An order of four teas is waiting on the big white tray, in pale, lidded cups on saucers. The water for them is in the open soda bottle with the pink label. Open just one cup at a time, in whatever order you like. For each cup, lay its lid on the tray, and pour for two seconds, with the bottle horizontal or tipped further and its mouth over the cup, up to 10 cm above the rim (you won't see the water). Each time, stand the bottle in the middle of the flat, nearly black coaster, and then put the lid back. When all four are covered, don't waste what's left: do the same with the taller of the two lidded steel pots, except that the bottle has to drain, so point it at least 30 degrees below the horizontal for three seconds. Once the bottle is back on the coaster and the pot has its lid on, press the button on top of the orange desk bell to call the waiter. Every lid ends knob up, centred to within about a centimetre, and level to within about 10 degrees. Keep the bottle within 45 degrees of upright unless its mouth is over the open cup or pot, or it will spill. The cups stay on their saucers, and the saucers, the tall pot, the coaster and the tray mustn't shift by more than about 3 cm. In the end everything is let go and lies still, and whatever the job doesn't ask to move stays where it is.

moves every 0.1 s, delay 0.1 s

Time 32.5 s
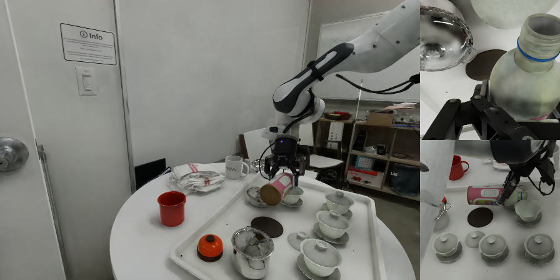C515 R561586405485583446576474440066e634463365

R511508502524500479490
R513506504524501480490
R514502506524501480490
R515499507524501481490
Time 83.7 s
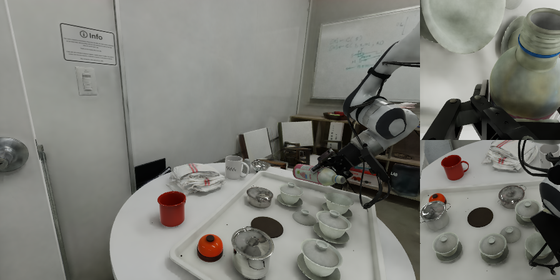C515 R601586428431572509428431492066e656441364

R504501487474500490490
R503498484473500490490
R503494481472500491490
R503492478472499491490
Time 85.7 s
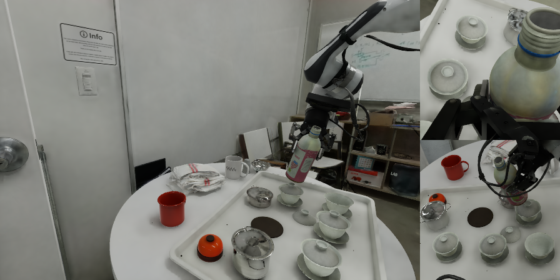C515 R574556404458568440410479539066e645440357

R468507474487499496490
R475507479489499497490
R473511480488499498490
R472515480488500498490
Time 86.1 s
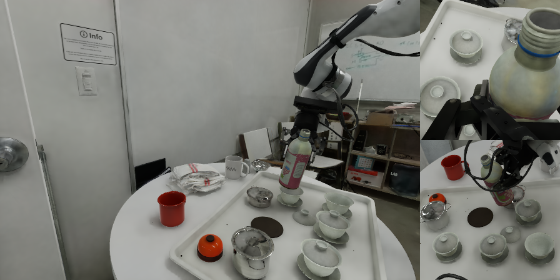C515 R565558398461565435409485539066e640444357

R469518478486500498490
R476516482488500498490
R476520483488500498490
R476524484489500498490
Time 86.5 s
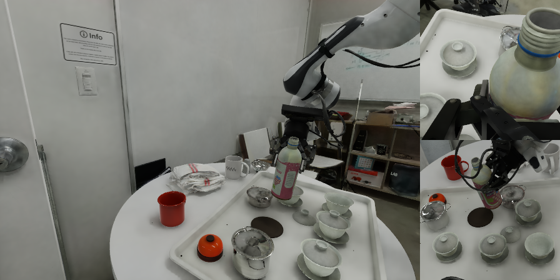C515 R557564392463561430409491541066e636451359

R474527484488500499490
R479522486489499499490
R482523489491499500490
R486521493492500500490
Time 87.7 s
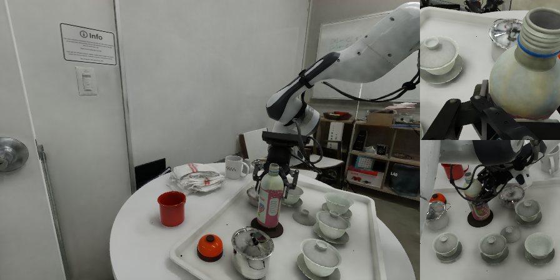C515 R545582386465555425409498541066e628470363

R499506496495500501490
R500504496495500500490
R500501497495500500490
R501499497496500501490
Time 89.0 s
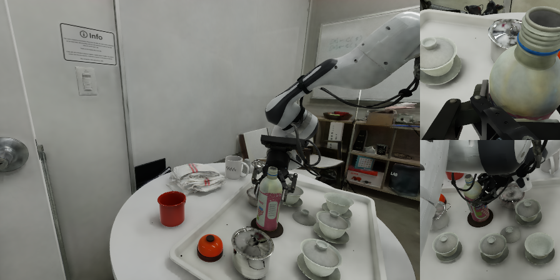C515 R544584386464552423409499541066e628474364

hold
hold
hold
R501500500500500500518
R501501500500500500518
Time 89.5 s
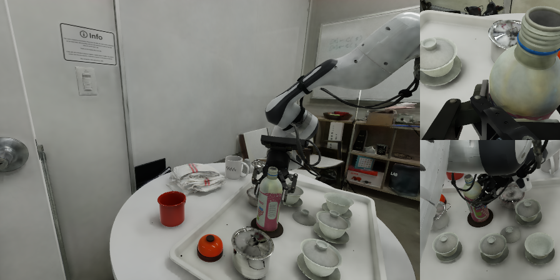C515 R544584385464552422409499541066e628475365

R501501500500500500518
R501501501500500500512
R506494511
R510488520
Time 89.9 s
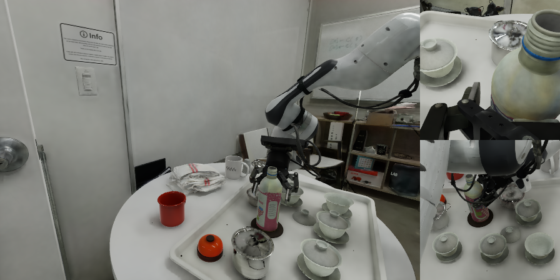C515 R544584385464551422409499541084e628475365

R517483530503500499500
R523482536506499498500
R528488530511497495500
R529494522514496494500
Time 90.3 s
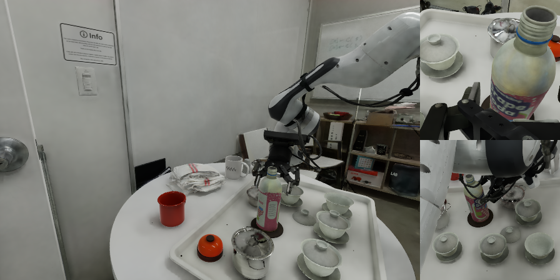C515 R549581394463554424409497542084e631473366

R530501512520494492500
R532507506525493491500
R535510501529492489461
R537509498530491489461
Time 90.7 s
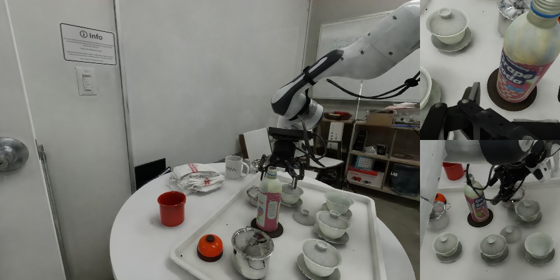C515 R555583399469566432408497538083e631468364

R539506496531491489464
R540505496531492490474
R542506496531492490484
R543507496530492490493
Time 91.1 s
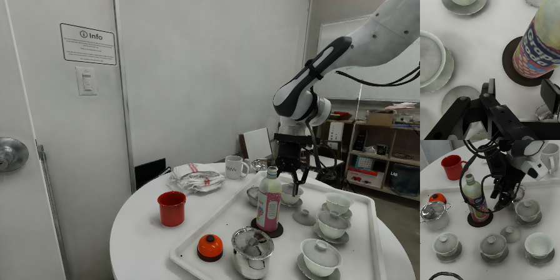C515 R563589400482587454405496530045e626455354

R543510496530492490500
R541511497529492491500
R533506497522493493500
R529504498518494494500
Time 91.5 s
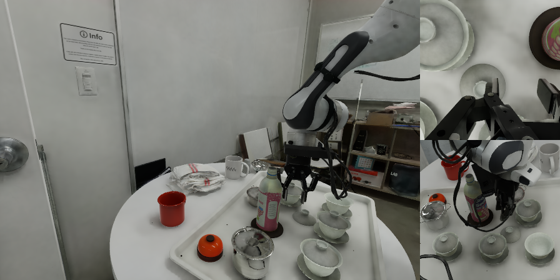C515 R571595400493597478403498523045e623449345

R525502502516495495500
R523501504515495496500
R519500504514496496500
R515499502511497497500
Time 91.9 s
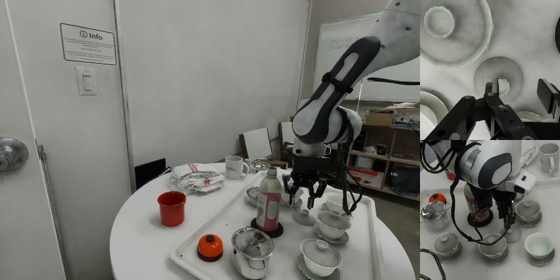C515 R576599400497599488402499519045e621448341

R512498503509497498500
R510499503508498498500
R510500505508498498500
R510502505508498498500
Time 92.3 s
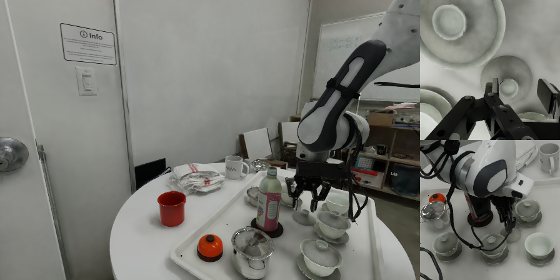C515 R578601399498600494402500518045e620448339

R509501505507498498500
R507500505506498498500
R505497505505498498500
R504496506505499499500
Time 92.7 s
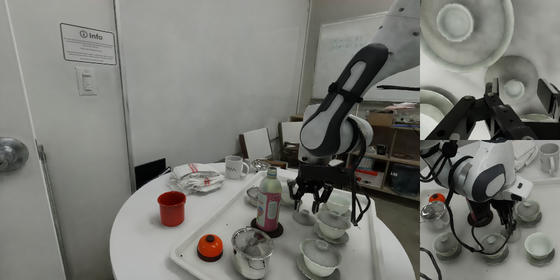C515 R580602399499600496401500517045e619448339

R504495506504499499500
R504495505504499499500
R504496503503499499500
R502496501
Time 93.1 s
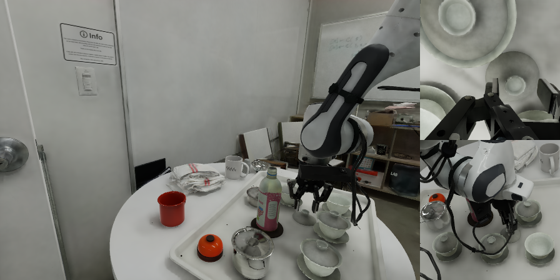C515 R580602400500600499401500516045e619448338

R501497499
R501497499
R501497499
R501497500
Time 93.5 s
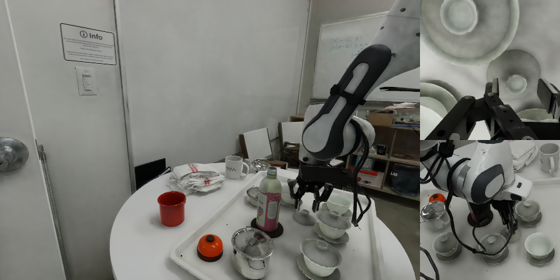C515 R581602401501600500401501516045e618448338

R500497500
R499497499
R499498499
hold
hold
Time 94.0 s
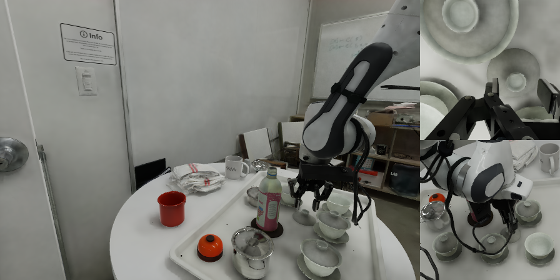C515 R581601401500600500401500516045e619448337

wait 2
R500505499
R499509499
R499511499
R499513500
R499512502
R499511503
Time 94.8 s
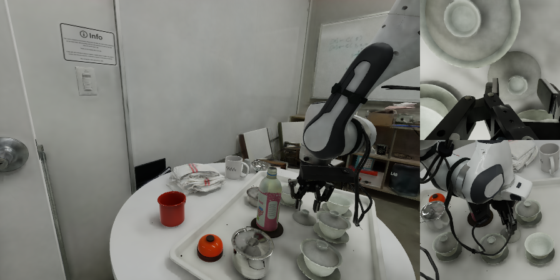C515 R581601400501600500401501516045e619448338

R498510504
R497509504
R497509504
R497508504
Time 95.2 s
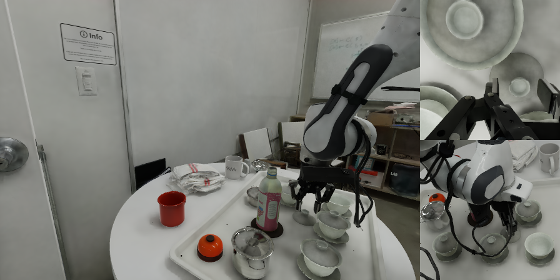C515 R581602399501600499401501516045e618448338

R496507505501500501460
R496504505501500501460
R497502503501500501460
R498500502501500500466
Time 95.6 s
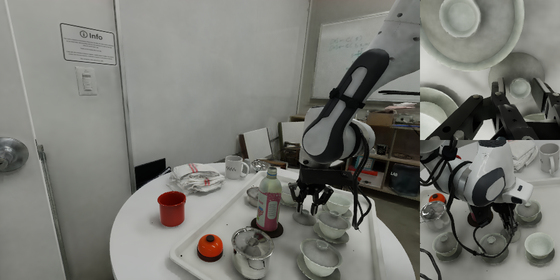C515 R581604400501600500401501516025e618450339

R499499500500500500474
R500499499500500500474
R501498498500500500474
R501496498
R501488498
R500479499
R500464499
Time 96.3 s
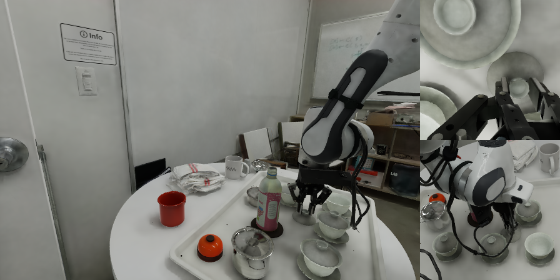C515 R580604401500600500401500516025e618449338

R501451498
R503456494
R507466490
R511478487
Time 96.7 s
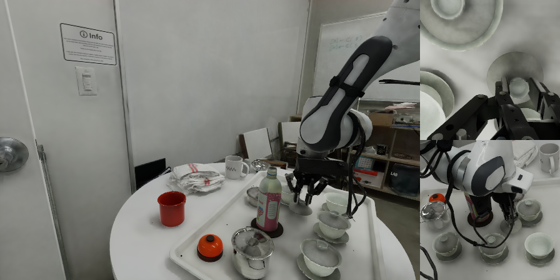C515 R577595404498600502401498516025e620445336

R513487487498500497490
R511492489
R506494493
R502496497
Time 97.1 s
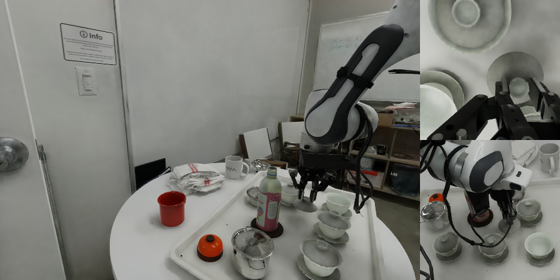C515 R580592401500600500401500516025e621442335

R499498500
R498500502
R498501502
R498502502
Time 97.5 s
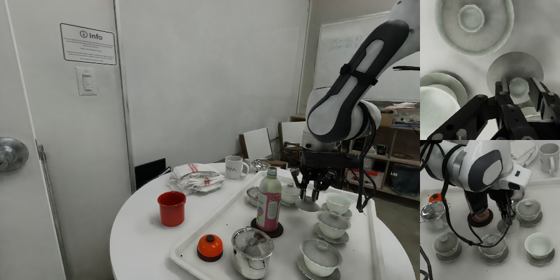C515 R581591400501600500401501516025e622440334

R498502502
R498502502
R498502502
R498502502
R498502502
R498502502
R503491503
R508481504
R519467506
R529455505
R540458503
R547466500
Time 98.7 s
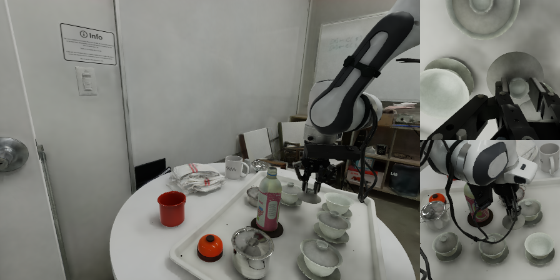C515 R586583405501600502401501517025e626436333

R542478496
R543492496
R544503498
R545508501
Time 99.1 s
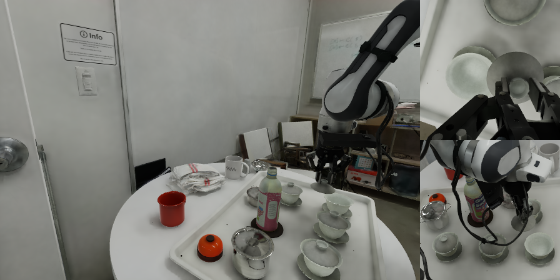C515 R598579406502600500402502518025e632431333

R534507502
R524510501501498503490
R515513500501499504490
R511516500501499504490
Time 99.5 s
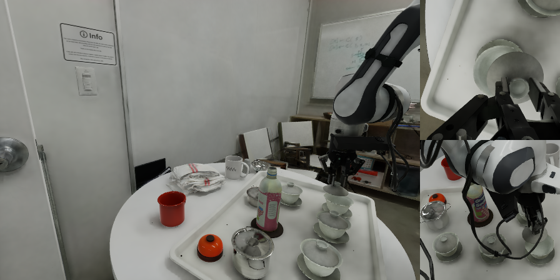C515 R608582407503600499401503517025e634431336

R511517501501499503490
R511516502
R508515502
R505514502
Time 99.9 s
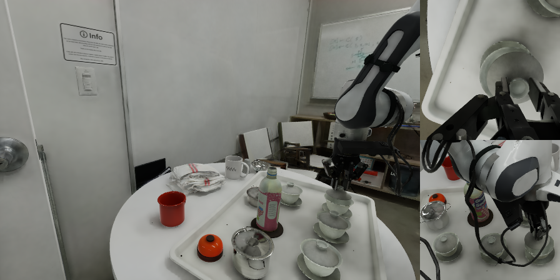C515 R611586407502600498401502517025e634432339

R503514502
R502514502
R502514503
R502512504
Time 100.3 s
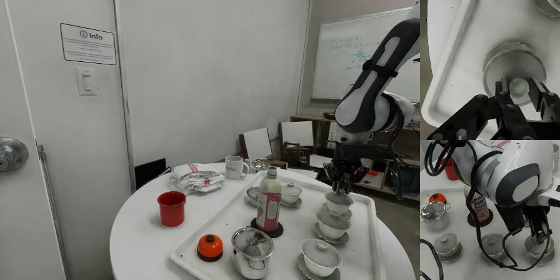C515 R612588407502600498401502517025e634434340

R501509504
R500506505
R499504505502499502490
R499504505502499502490
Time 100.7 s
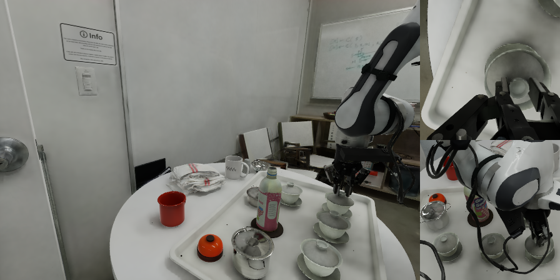C515 R612590407502600498401502517025e633435341

R499504505
R499504504
R500503503
R500502502
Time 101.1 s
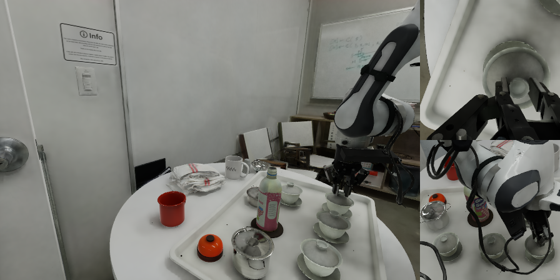C515 R612591408500600499401500516025e633435342

hold
hold
hold
R499501500500500500520
